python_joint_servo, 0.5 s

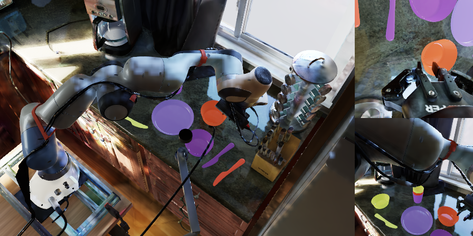R joints -31 46 -11 -64 21 99 -46, 600 -396 87, 0 27 -96, 0 96 27, 32. Camera -148 -750 1292, 42 35 -84, 65 -76 0
arm.servo_j([-0.539, 0.801, -0.201, -1.112, 0.373, 1.731, -0.799])
arm.gripper.move(0.032)

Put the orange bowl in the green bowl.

arm.servo_j([-0.529, 0.799, -0.214, -1.113, 0.367, 1.729, -0.789])
